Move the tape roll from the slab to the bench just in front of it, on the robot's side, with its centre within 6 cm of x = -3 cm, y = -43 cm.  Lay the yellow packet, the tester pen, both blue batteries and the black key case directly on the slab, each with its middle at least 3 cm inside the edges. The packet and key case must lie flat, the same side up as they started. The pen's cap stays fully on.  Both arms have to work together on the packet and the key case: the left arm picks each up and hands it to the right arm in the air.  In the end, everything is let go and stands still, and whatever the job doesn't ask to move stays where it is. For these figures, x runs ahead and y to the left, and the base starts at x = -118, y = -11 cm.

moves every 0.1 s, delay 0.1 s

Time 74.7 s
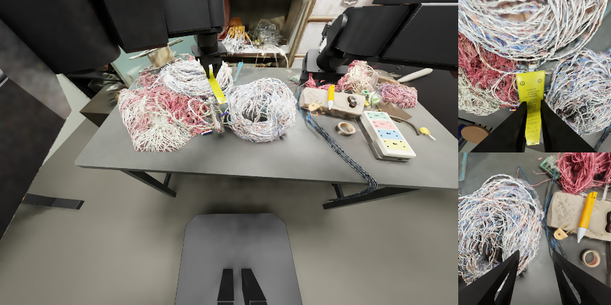C559 R563559354506590544599500487053e615500291 L482563372495600508593502536019e444497311

R462495490505491500500
R462494490507492500500
R452494486507489501500
R461496488504491501500
R464495489504492501500
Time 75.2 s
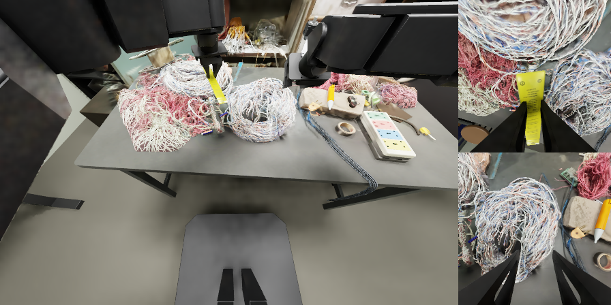C559 R549557349502585552600499497053e610502296 L482563372494600508593502536019e444497311

R463493491506492501500
R452493487507490501500
R462496489505492501500e479510514
R462497491504491502500e479511513
R462498493505493502500
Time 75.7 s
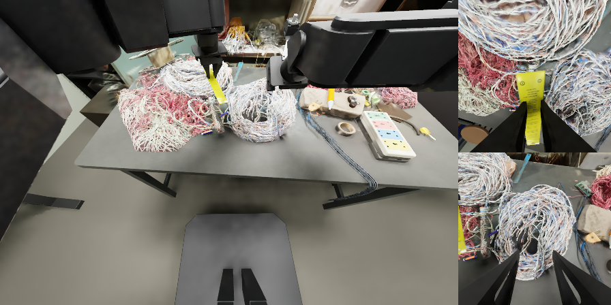C559 R534555345496580560600499508053e601505302 L482563372494600508593502536019e444497311

R452496492507491502500
R460496492504491502500
R465499495504492502500
R463498500506493502500
R452501499506492502500
